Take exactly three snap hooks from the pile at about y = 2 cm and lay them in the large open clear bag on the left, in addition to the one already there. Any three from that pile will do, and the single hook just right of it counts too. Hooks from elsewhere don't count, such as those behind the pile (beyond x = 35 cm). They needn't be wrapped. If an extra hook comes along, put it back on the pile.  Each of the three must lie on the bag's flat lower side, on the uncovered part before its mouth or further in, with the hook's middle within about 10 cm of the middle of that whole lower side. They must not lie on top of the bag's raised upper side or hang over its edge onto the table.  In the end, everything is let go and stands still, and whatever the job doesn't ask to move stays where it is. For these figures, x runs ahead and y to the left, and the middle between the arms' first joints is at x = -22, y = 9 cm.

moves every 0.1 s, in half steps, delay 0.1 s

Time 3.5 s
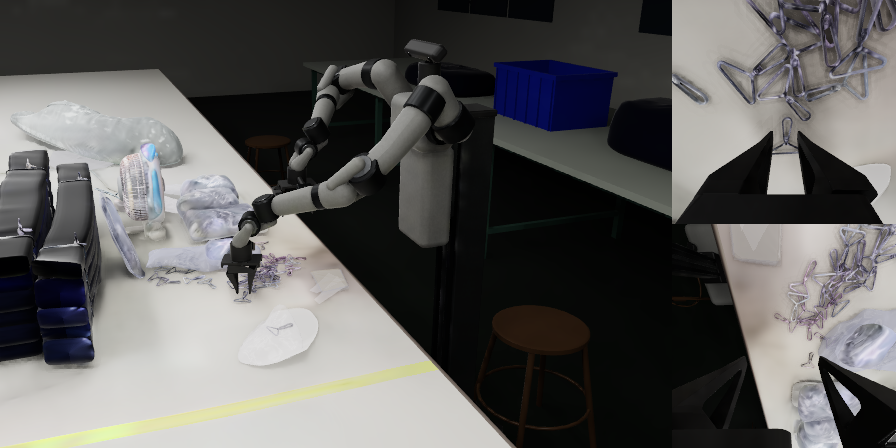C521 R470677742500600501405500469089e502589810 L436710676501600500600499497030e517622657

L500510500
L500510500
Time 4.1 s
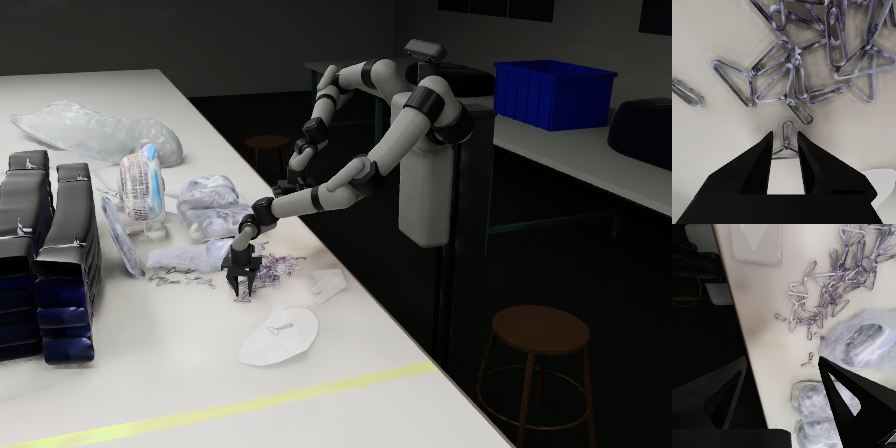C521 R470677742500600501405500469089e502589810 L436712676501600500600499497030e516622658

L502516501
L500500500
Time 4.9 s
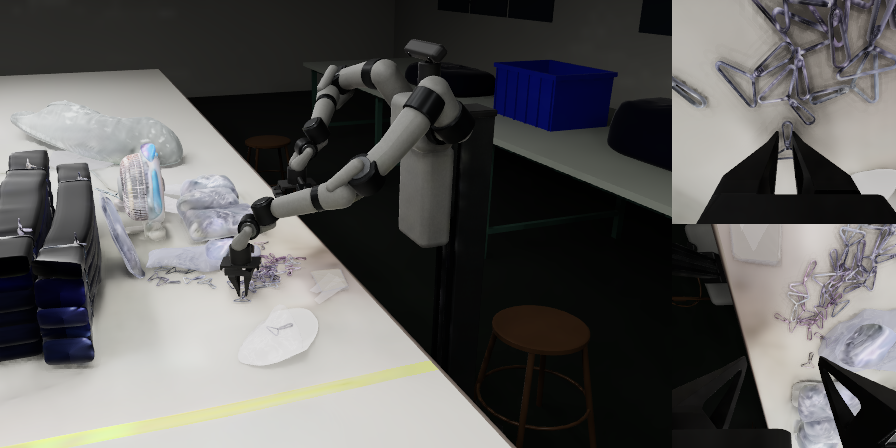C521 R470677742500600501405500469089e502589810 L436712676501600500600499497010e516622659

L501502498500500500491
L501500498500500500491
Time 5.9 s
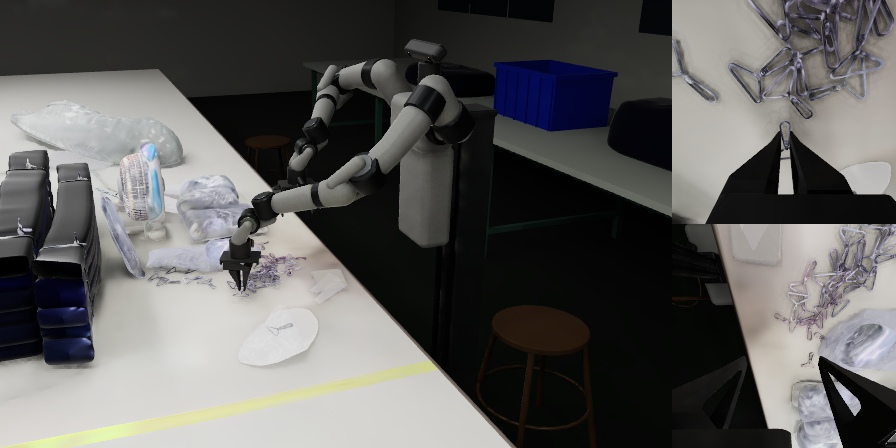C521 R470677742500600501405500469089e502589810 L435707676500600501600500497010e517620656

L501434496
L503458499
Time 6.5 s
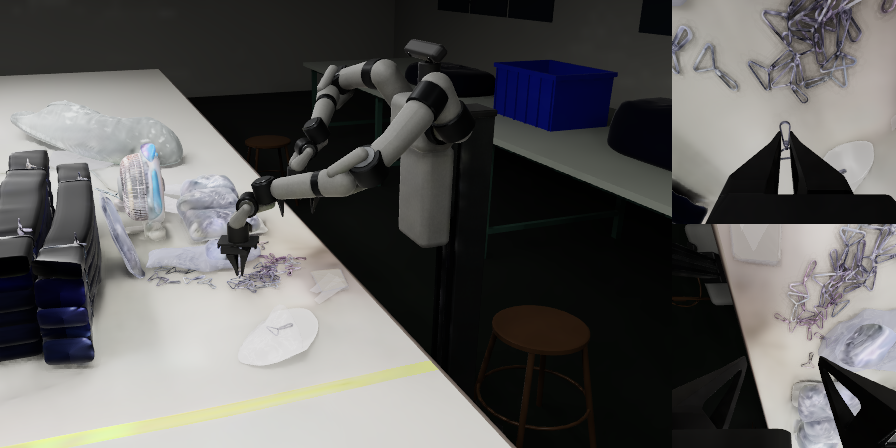C521 R470677742500600501405500469089e502589810 L434696676499600500600501497010e518615652

L507504503
L506502502
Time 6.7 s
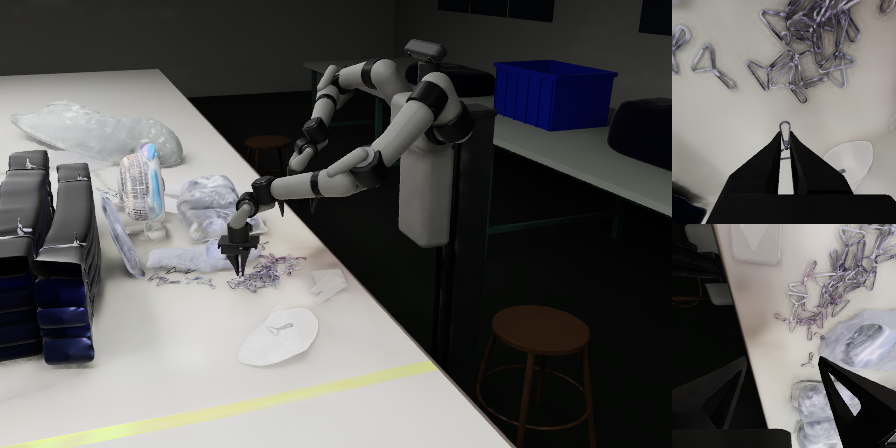C521 R470677742500600501405500469089e502589810 L435697676500600500600500497010e518615652

hold
hold
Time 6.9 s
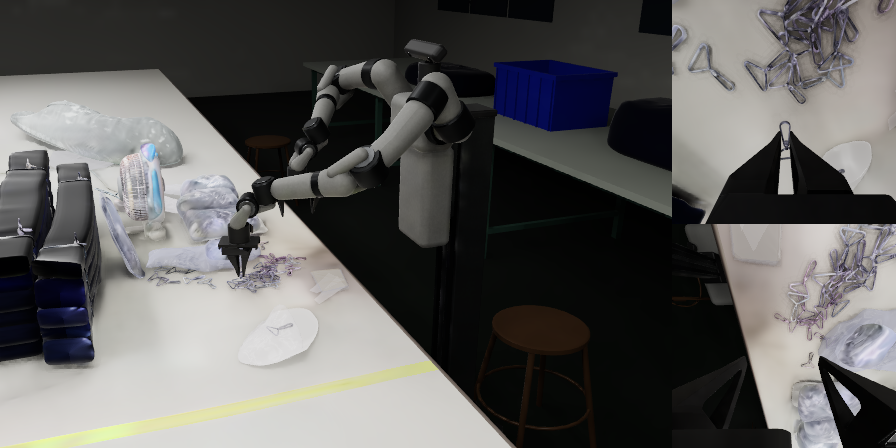C521 R470677742500600501405500469089e502589810 L435697676500600500600500497010e518615652

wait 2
L518492487500504500491
L533486474500510500491
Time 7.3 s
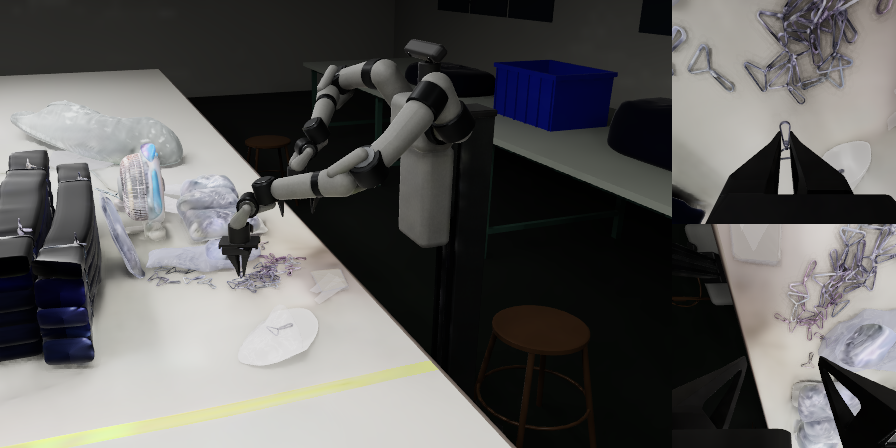C521 R470677742500600501405500469089e502589810 L437697677501600501600499495010e519615650

L563480440498518499491
L583472416497524501491
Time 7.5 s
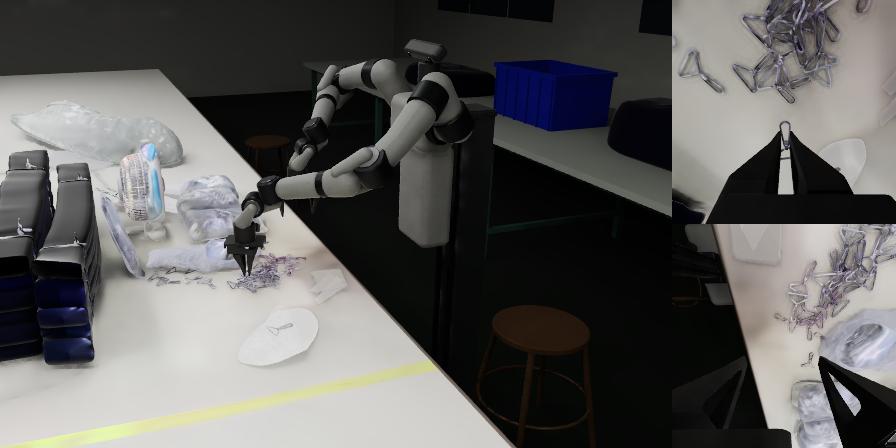C521 R470677742500600501405500469089e502589810 L443695673502600501599498489010e524613644

L600480399497526501491
L604490389497528503491
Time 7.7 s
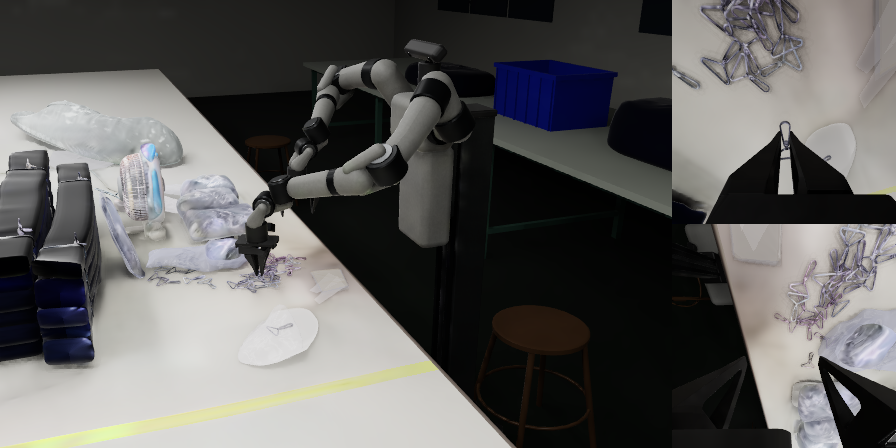C521 R470677742500600501405500469089e502589810 L453693665503600501598498478010e532608636

L604496387499528504491
L600498388499530504491
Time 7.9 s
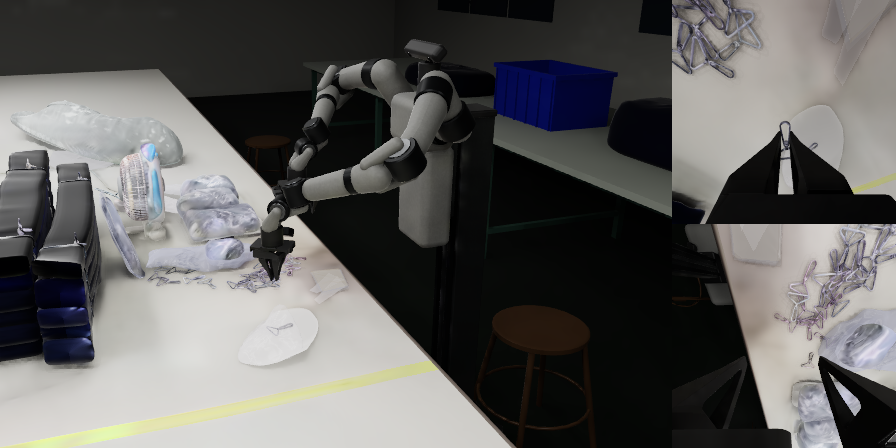C521 R470677742500600501405500469089e502589810 L462693657503600500595498470010e539604630

L589496388499528504491
L581494392499526504491
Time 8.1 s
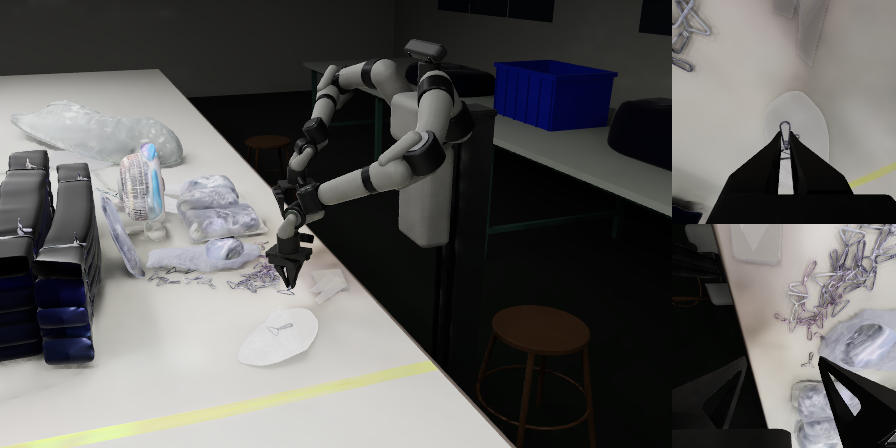C521 R470677742500600501405500469089e502589810 L472693647502600501592498460010e548600626

L559494417499520504491
L540496440499514502491
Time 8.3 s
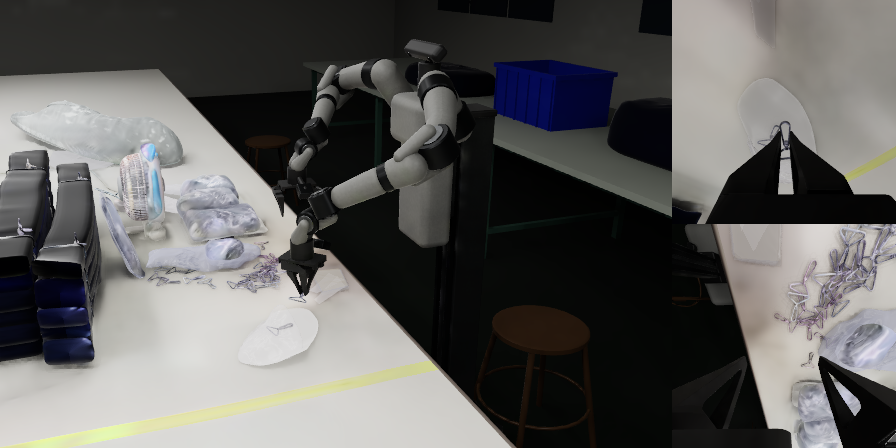C521 R470677742500600501405500469089e502589810 L482693635502600500587498451010e555595623

L512496473501508503491
L499496487
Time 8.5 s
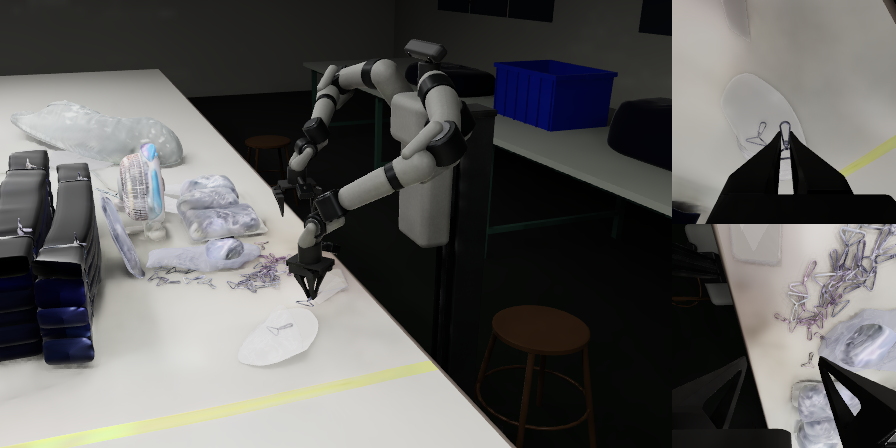C521 R470677742500600501405500469089e502589810 L484693633503600500585498448010e557594623

L493496495
L493498495
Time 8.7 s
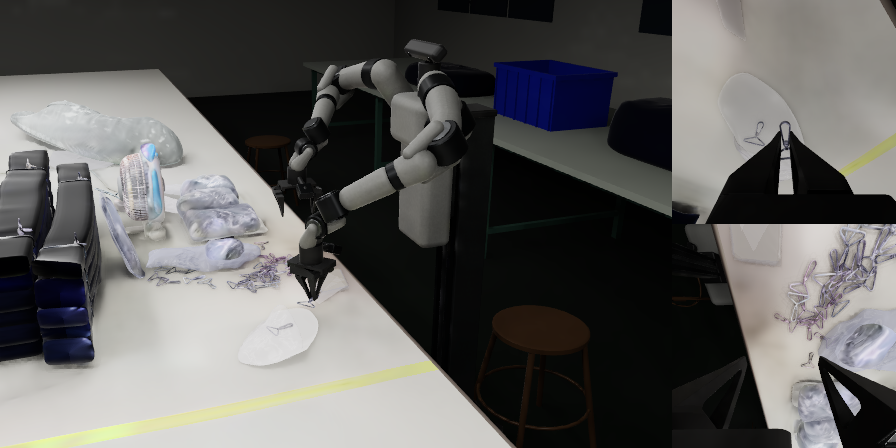C521 R470677742500600501405500469089e502589810 L485693633503600500585498448010e558594623

L493496497
L497498497
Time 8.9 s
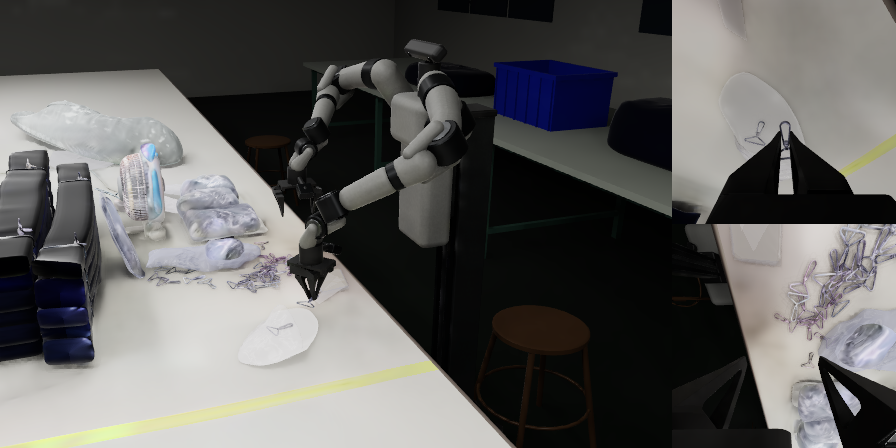C521 R470677742500600501405500469089e502589810 L484693633502600500585499448010e558594623

hold
hold
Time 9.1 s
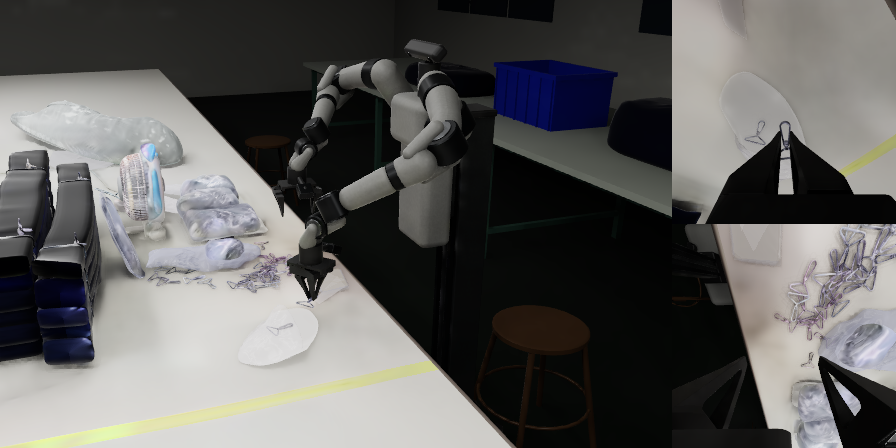C521 R470677742500600501405500469089e502589810 L484693633501600501585499447010e558594623

hold
L499518497
L500536496
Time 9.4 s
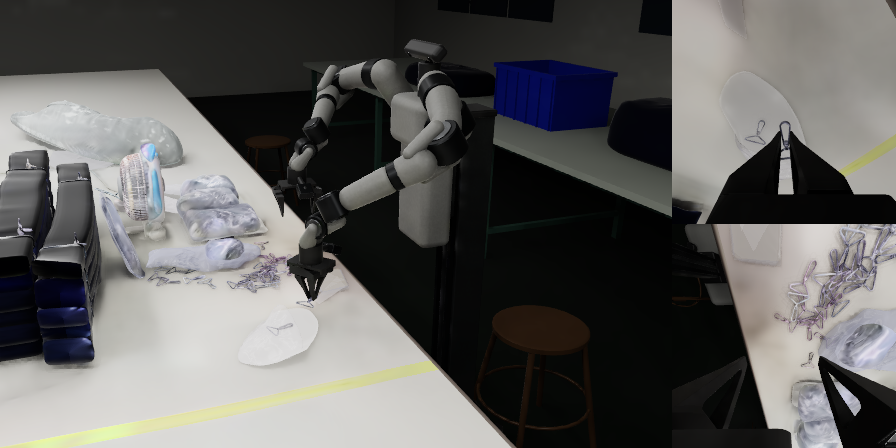C521 R470677742500600501405500469089e502589810 L484693632501600500585499448010e557595623

L499564497
L499582504
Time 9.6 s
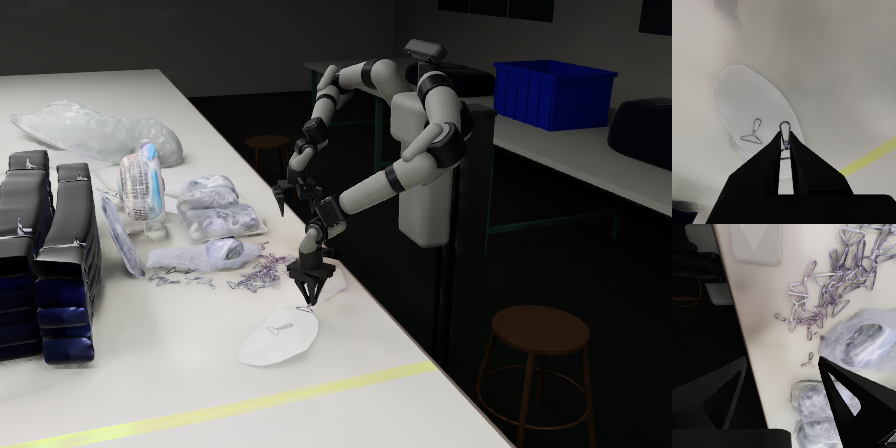C521 R470677742500600501405500469089e502589810 L484698630501600499585499448010e556598623

L488566491
L477542481
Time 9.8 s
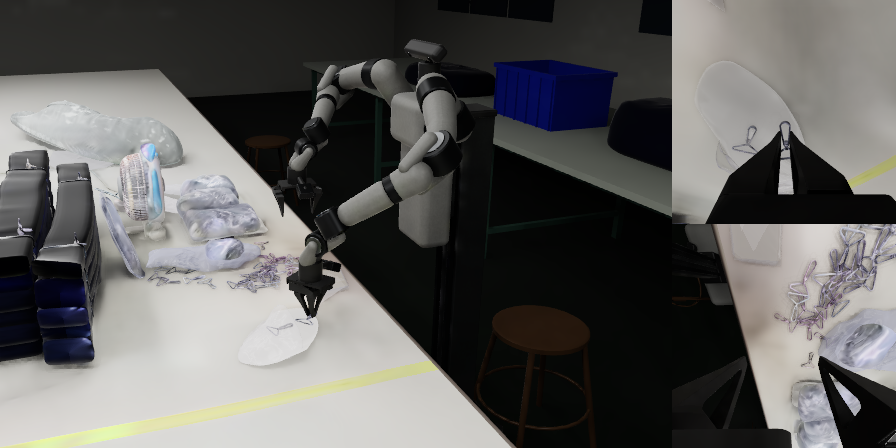C521 R470677742500600501405500469089e502589810 L484707629502600500585498448010e553602623

L472522483
L481520495
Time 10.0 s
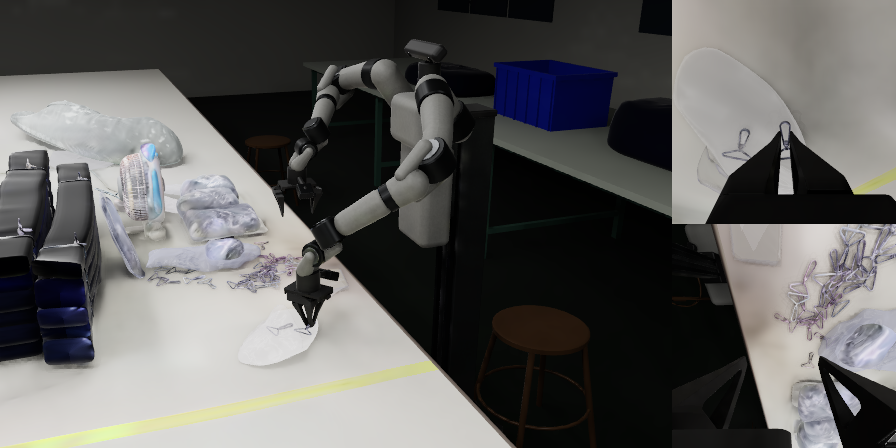C521 R470677742500600501405500469089e502589810 L480708624501600499586499448010e551605624

L495518509503502499514
L499512508501502498512
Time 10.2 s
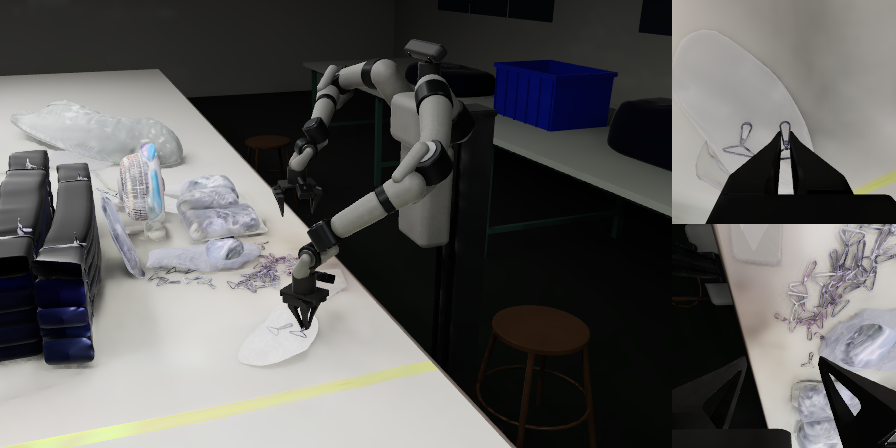C521 R470677742500600501405500469089e502589810 L480710625501600500585499448011e550606625

L497502507500500500510
L498500506
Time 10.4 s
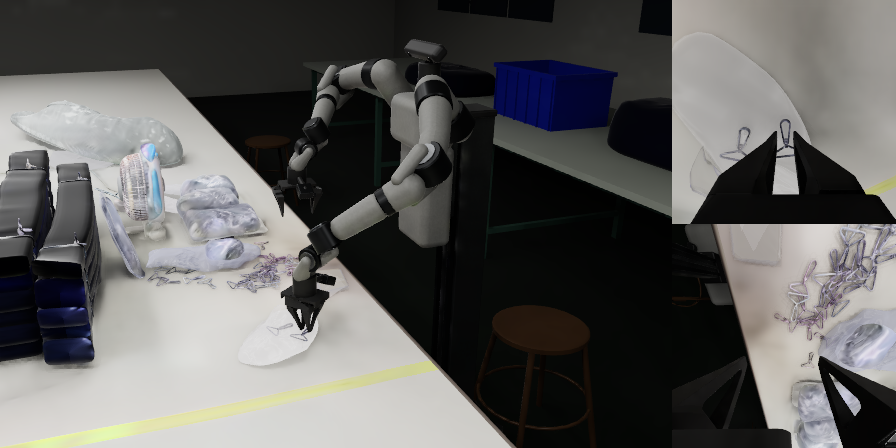C521 R470677742500600501405500469089e502589810 L480710625501600500585499447021e550607625

L498500506
L498500506
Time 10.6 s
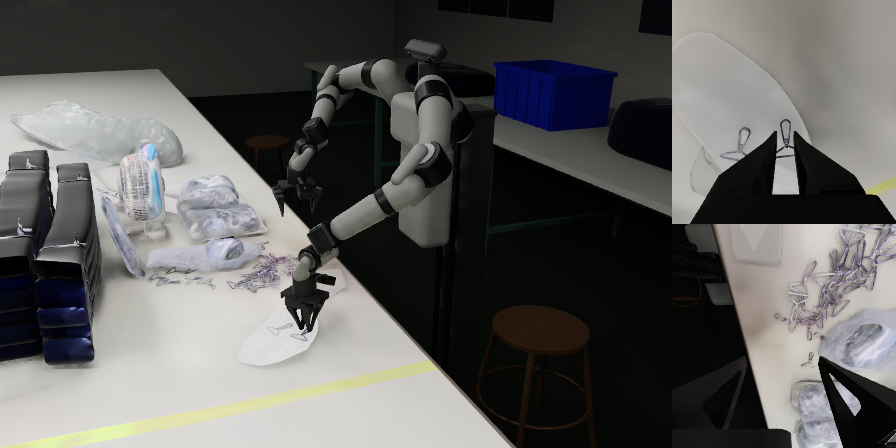C521 R470677742500600501405500469089e502589810 L480710625501600500585499447021e550607625

hold
L499500504
L499500504
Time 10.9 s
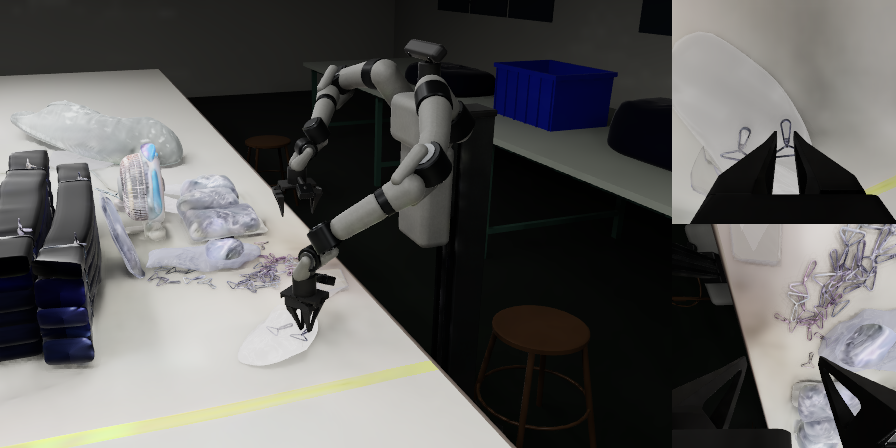C521 R470677742500600501405500469089e502589810 L480710625501600500585499448021e550607625

hold
hold
hold
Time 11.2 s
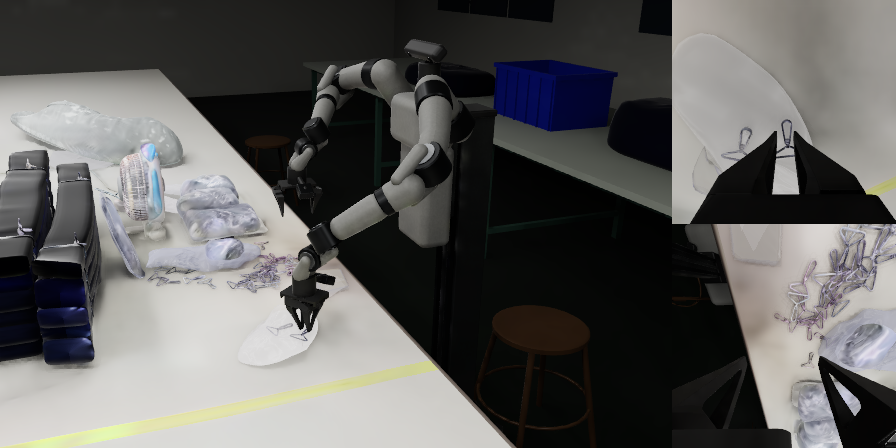C521 R470677742500600501405500469089e502589810 L480710626501600500585499448021e550607625

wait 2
L500482500
L499464502
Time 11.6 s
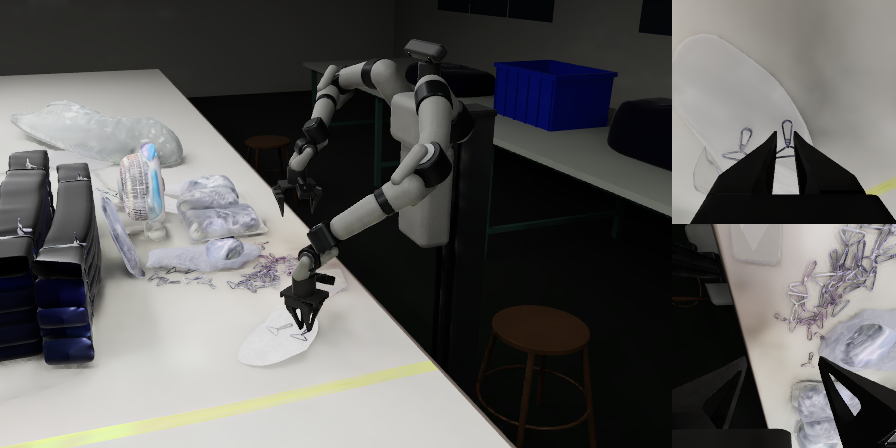C521 R470677742500600501405500469089e502589810 L480710627501600501585499447021e550606625

L502444529498508499507
L506438552498516499507
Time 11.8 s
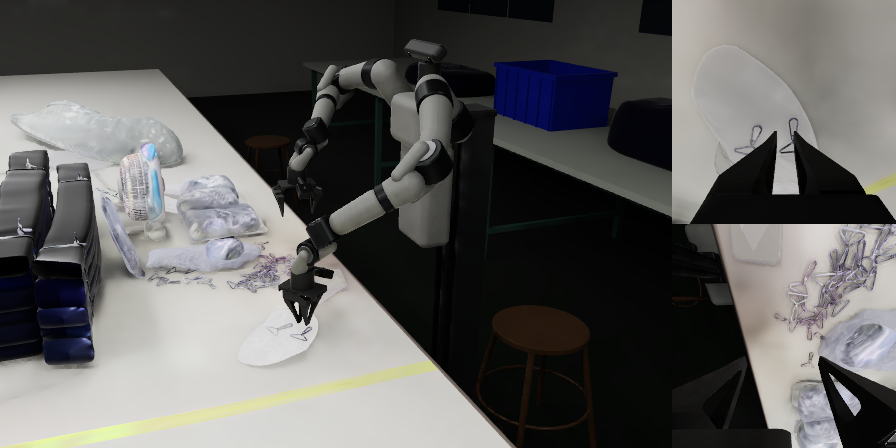C521 R470677742500600501405500469089e502589810 L479704629500600500584500446023e551603624

L488452588500526500505
L467464599498532499500
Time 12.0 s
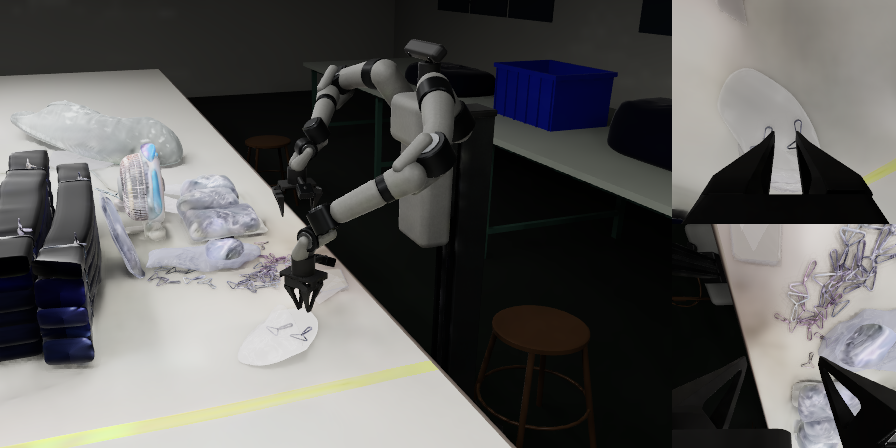C521 R470677742500600501405500469089e502589810 L478698638500600501579501439027e551600624

L447482606498536499500
L434496614498538499500
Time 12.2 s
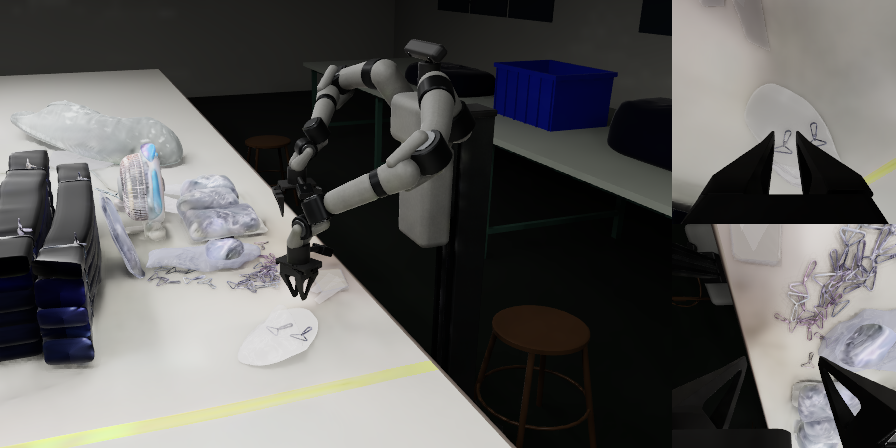C521 R470677742500600501405500469089e502589810 L473696648500600500572500430027e546601626

L429502610498538499500
L428502606500536500500
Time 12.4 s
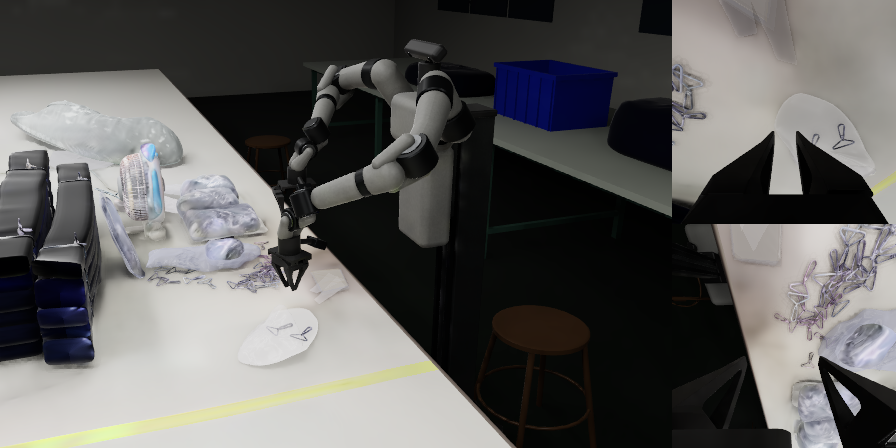C521 R470677742500600501405500469089e502589810 L468696657500600500564500424027e541603629

L429504608501536498500
L431508609499536497500
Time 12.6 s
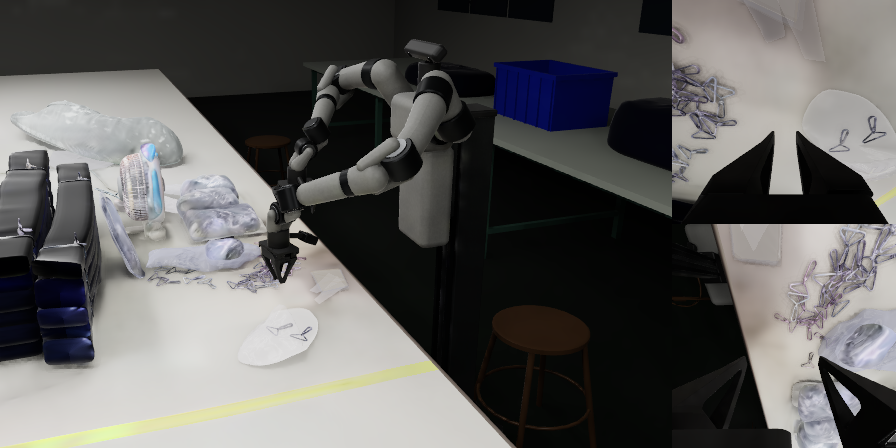C521 R470677742500600501405500469089e502589810 L458696669500600500552500415027e530608637

L439524601500534500500
L447540591500532500500
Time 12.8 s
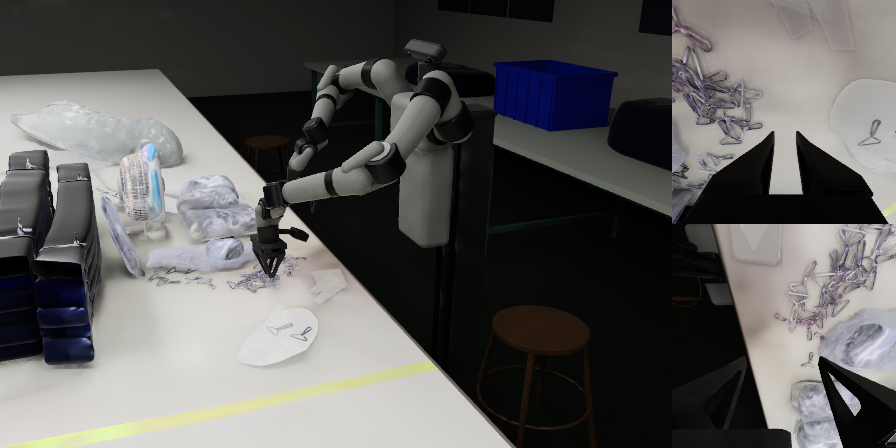C521 R470677742500600501405500469089e502589810 L451697679500600499541499409027e523611645

L467546565501520498500
L482540547503508499500
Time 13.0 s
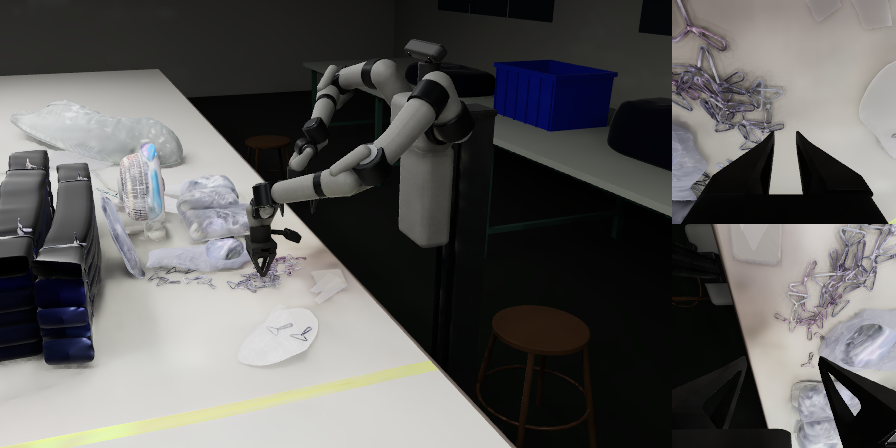C521 R470677742500600501405500469089e502589810 L447701685500600498534498406027e517615652

L493522525
L500510506
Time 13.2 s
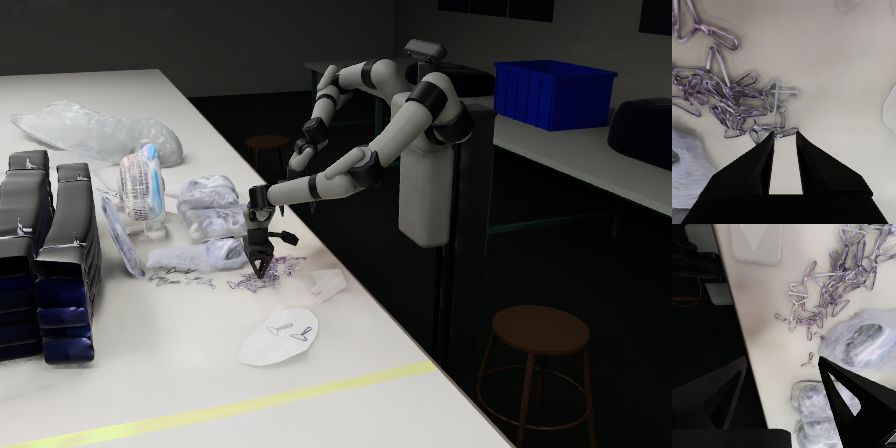C521 R470677742500600501405500469089e502589810 L446703689500600499533499406027e516616656

L501504496
L501504492
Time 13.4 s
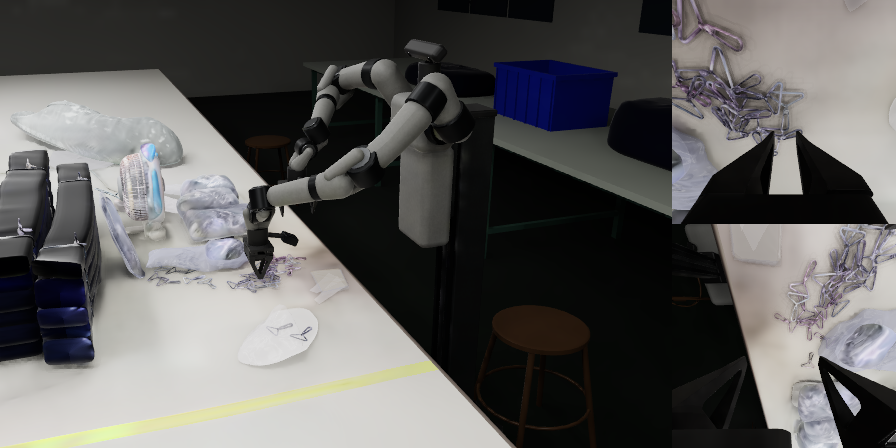C521 R470677742500600501405500469089e502589810 L446704689500600499533499406027e515617656

L502504494
L501504496
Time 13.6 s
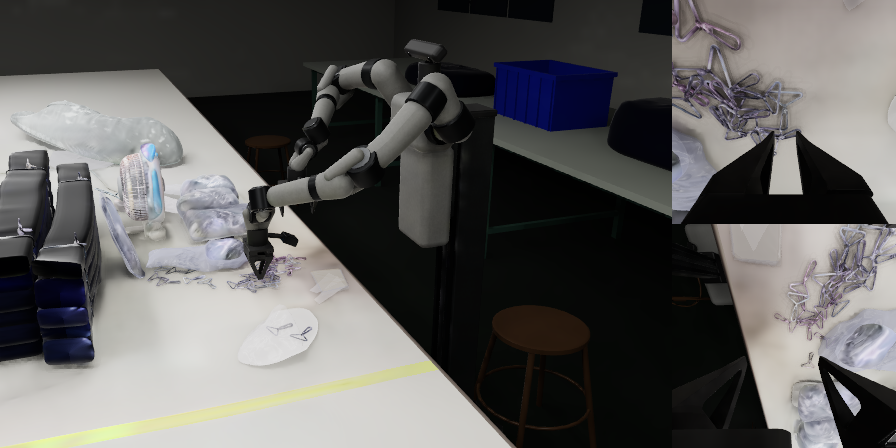C521 R470677742500600501405500469089e502589810 L446704688500600499533499406027e515617656

L501502496
L501502496
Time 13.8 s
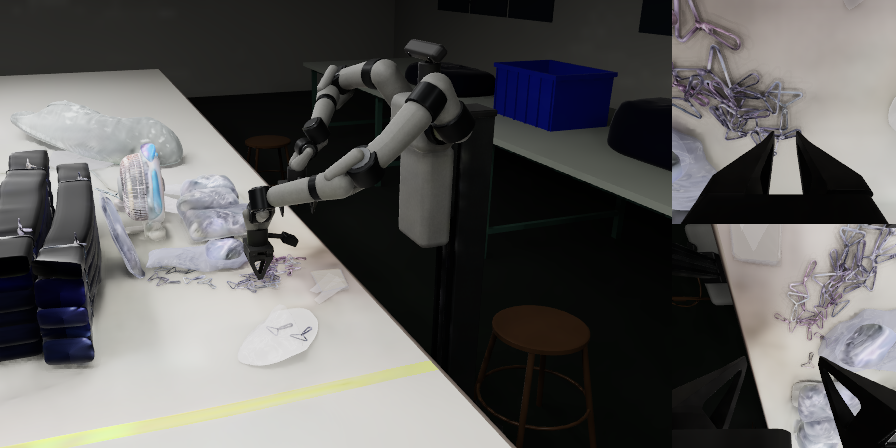C521 R470677742500600501405500469089e502589810 L446704688500600499533499406027e515617656

hold
hold
